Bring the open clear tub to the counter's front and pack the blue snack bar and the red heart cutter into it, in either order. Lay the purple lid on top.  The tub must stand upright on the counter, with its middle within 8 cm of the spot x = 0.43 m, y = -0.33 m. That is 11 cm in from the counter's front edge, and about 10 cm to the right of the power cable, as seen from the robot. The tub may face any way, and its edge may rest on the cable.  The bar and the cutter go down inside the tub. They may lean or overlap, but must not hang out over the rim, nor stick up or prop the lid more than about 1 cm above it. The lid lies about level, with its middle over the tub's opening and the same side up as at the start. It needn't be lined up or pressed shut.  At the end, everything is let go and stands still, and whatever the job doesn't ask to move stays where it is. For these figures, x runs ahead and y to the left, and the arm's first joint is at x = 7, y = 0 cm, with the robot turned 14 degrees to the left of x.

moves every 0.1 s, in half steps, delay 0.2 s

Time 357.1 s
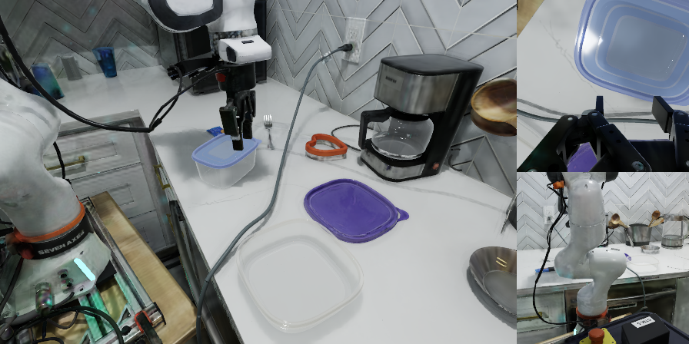C535 R490578386505599491531507595057e379476353

R456494607509536509505
R456494609509534509506
R458496611509534511500
R458500613509536511500
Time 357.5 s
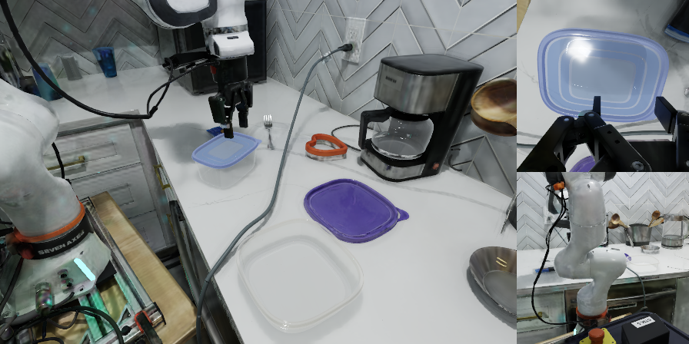C535 R485578399505600493548504588062e378476355

R460504613509538511500
R460510613509540511505
R462516613509542511505
R464526611509542511507
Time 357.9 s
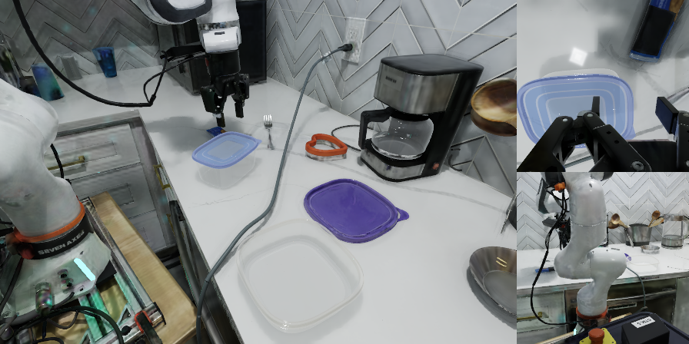C535 R480577412505600495563500577064e378476356

R468532608509540511500
R476528586509530511500
R481534575509518511500
R484538563509508511500
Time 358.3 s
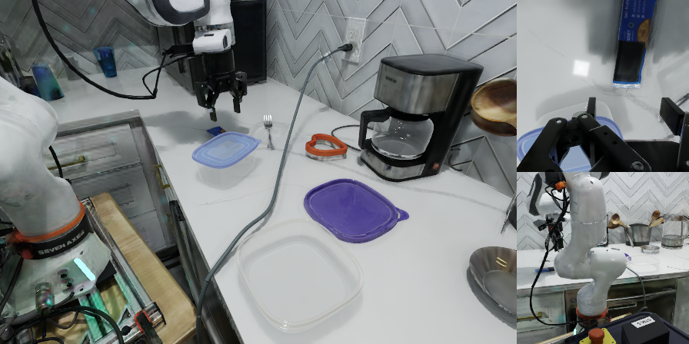C535 R476580425504600496578499563072e381475359

R483540559507504511500
R481538555507502511500
R484528549505500509500
R486526541505500509500
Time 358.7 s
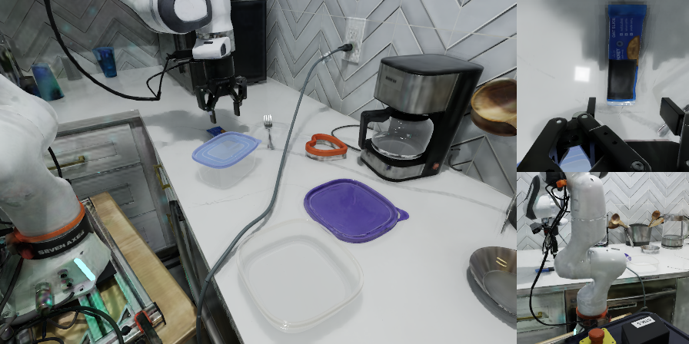C535 R475585430504600497581499559072e385475361

R487524535505500509500
R489524529505500509500
R488526527503500506500
R488528527503500506500
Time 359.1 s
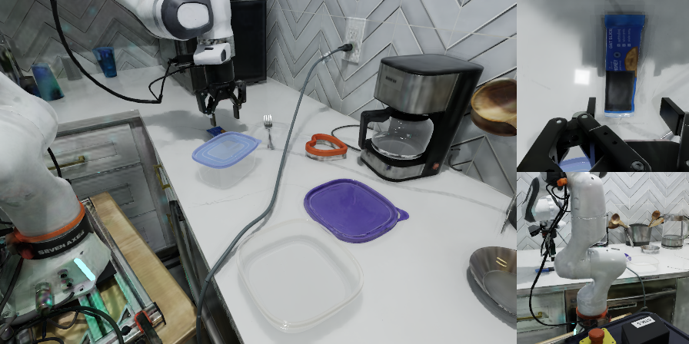C535 R474588433503600498581499558072e388475362

R486528525503500506500
R488522521503500506500
R488516519501500506500
R488512519501500506500
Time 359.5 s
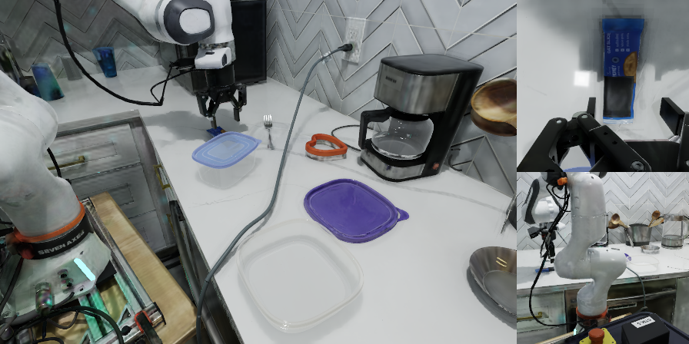C535 R474590434503600499581499558072e389475363

R488510519501500506500
R490508519
R490508517
R492506517
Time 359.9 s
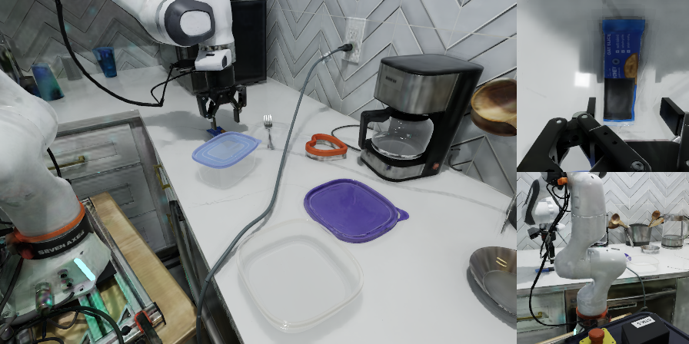C535 R474591434502600499581499558072e390475363

R495504516
R497500512
R499498506
hold
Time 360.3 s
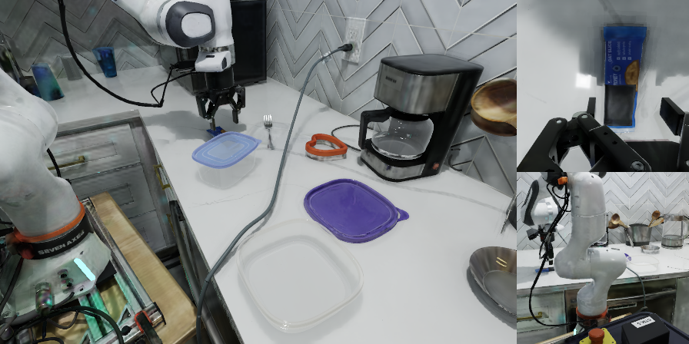C535 R473592436501600499581500559072e391475364

hold
R498498496
R499498494
R499498494
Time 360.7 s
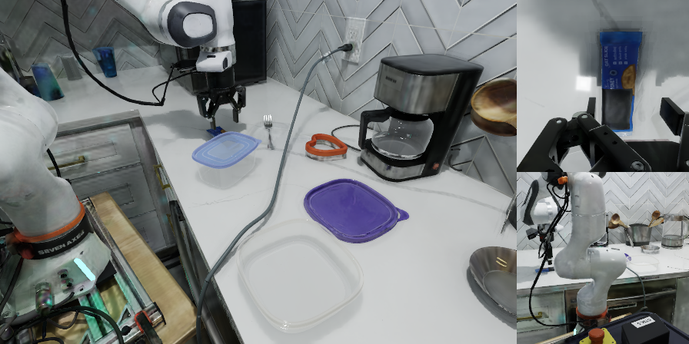C535 R473592437500600500582500558072e392475364

R499498494
R499498494
R496498496
R496498496
hold
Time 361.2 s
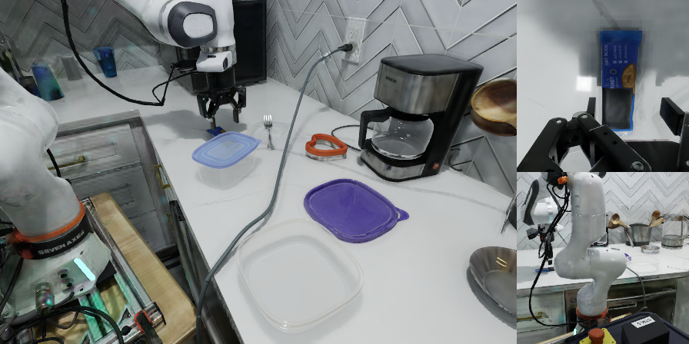C535 R473592436500600500582500558072e392475364

hold
hold
hold
R496512498500498498500
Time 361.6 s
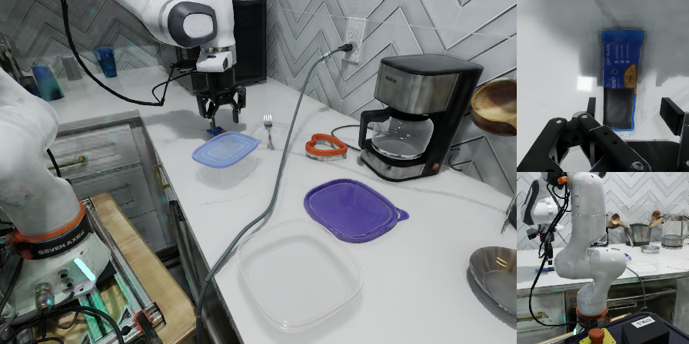C535 R473592436499600500581501558072e392475364

R492526497
R490532495
R494536495
R500536500
R504536502
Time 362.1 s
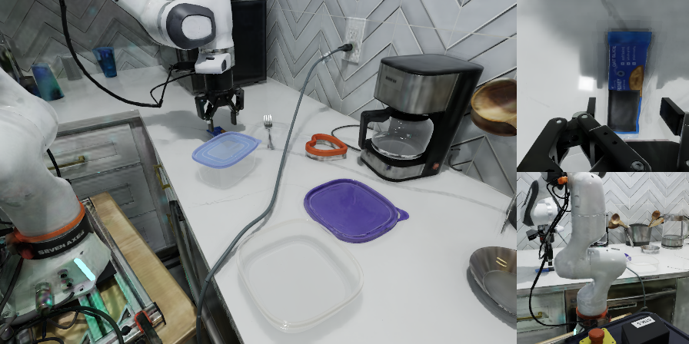C535 R471594435499600499581502559072e392475364

R506536505
R507536507
R507536507
R509534507
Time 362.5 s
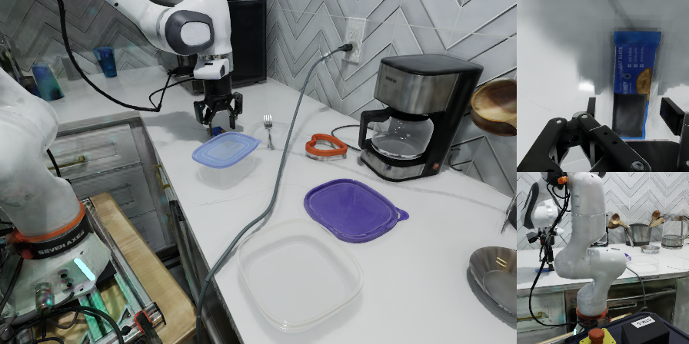C535 R470597435499600499581502559072e392475364

R509528507
R509522507
R509518507
R510516505
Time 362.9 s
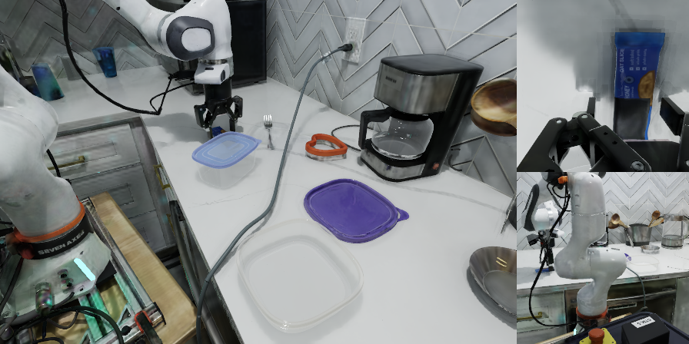C535 R470599435498600499581502559072e394475365

R508514503
R506510501
R504506498
hold
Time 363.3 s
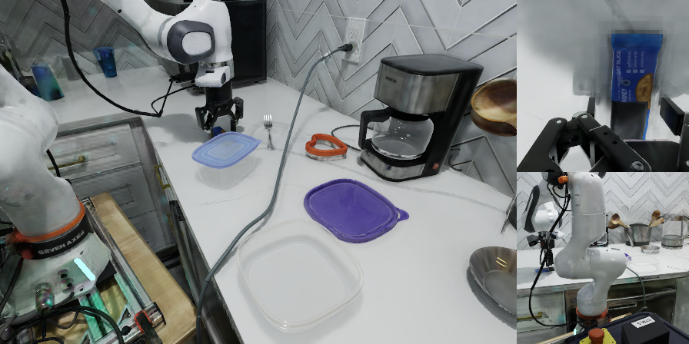C535 R471601436499600500581500559072e395476365

hold
hold
hold
hold
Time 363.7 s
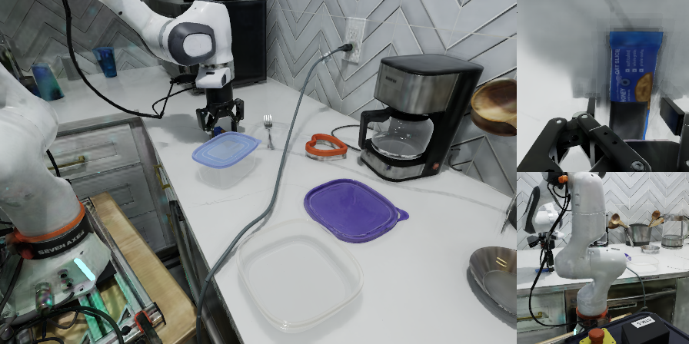C535 R471602435500600500581500559072e395476366

R500498500500498500460
R500498500500498500460
R500498500500498500460
R500498502500498500460
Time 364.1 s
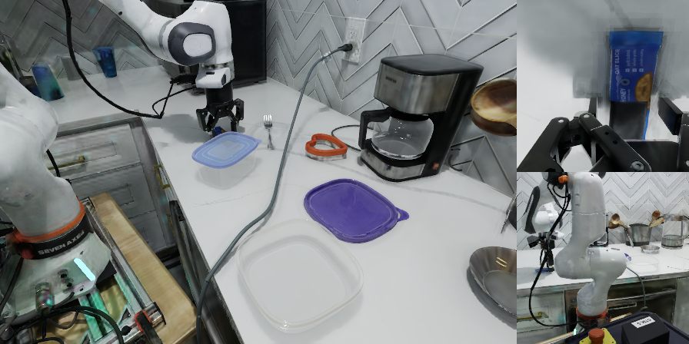C535 R471602435500600500581500559064e395476366

R500498502500498500460
R500498502500498500460
R500498502500498500460
R500498502500498500460
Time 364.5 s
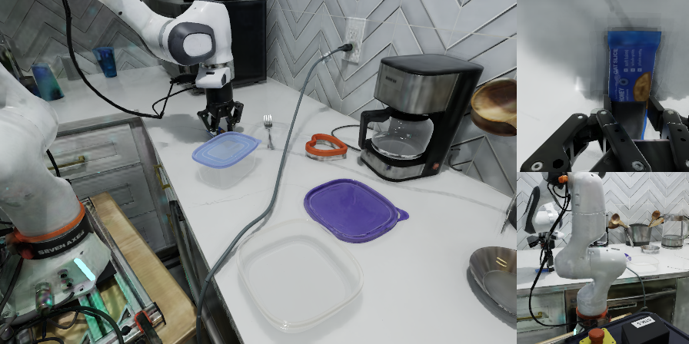C535 R471601435500600500581500559042e395476366

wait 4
R500478500
R500458500
R498432498
R495410493
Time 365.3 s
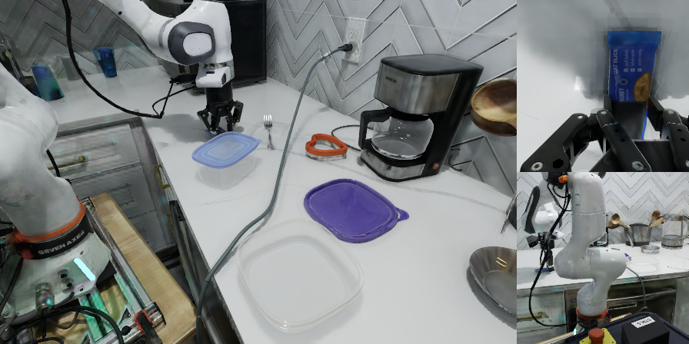C535 R472601436501600500580499560042e395476365

R493398487500500504490
R493394485501496506490
R497404468503492506490
R500416452503488506490
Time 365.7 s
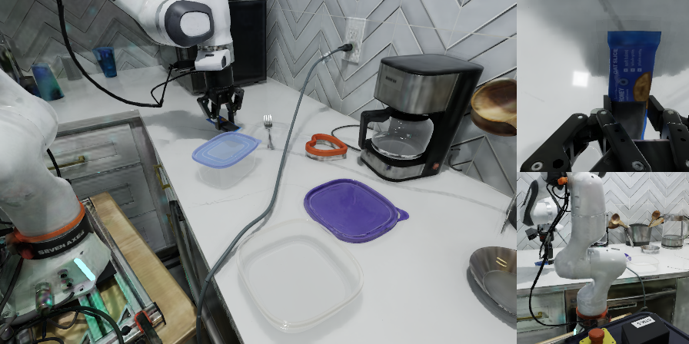C535 R473590436503600498579499561042e390475363

R506440434503488508490
R509456422503486508490
R511474417503486508490
R512488411503488508490
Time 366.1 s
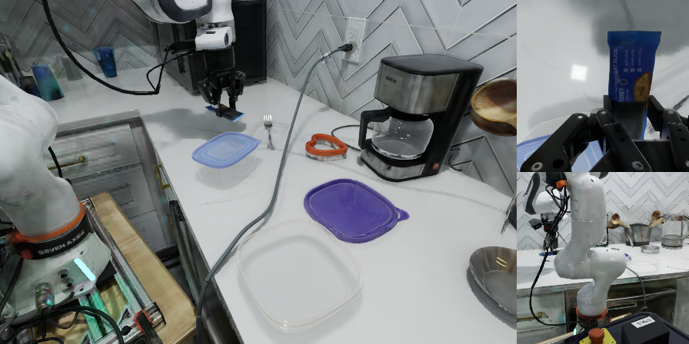C535 R476578429503600498575499566042e383475360

R512496407503488506490
R513500403503490506490
R513500401502490504490
R515500401502488504490
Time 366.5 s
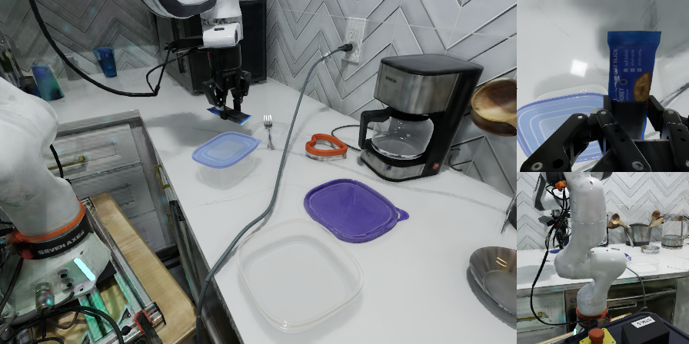C535 R481576417502600499570499572042e381475357

R517498399502488504490
R519498399500488502490
R519498397500488502490
R519500397498488502490
